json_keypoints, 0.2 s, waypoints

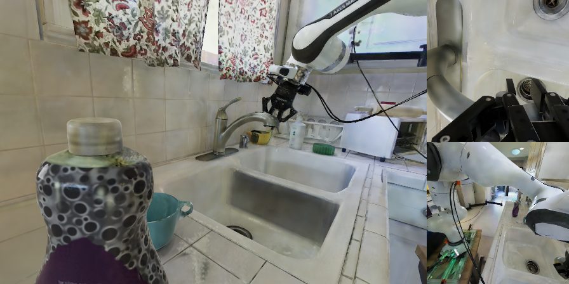R 615 -303 157, 33 1 -94, -94 9 -33, 25. Camera 464 486 249, 43 -88 -21, -89 -45 6
{"arm": {"points": [575.7, -303.6, 270.3, 636.5, -304.9, 164.4, 594.5, -301.1, 149.7]}}

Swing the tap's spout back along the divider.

{"arm": {"points": [570.8, -289.3, 281.8, 631.9, -299.2, 176.7, 590.8, -292.7, 161.5]}}
